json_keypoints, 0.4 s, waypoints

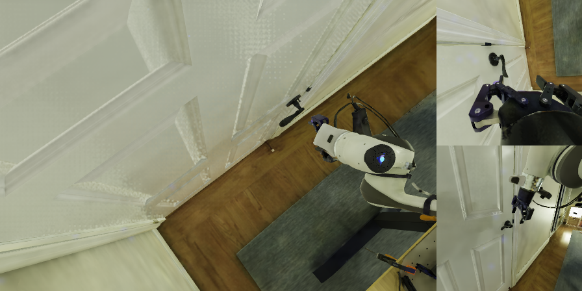R 693 132 192, 40 -10 -91, -86 30 -41, 87. Camera 715 532 1284, 14 -12 -98, -65 -76 0
{"arm": {"points": [645.2, 144.8, 301.1, 739.3, 116.2, 213.8, 647.0, 148.4, 169.7]}}

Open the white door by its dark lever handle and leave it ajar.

{"arm": {"points": [700.5, 154.6, 261.9, 806.4, 148.8, 184.3, 713.4, 153.8, 131.1]}}
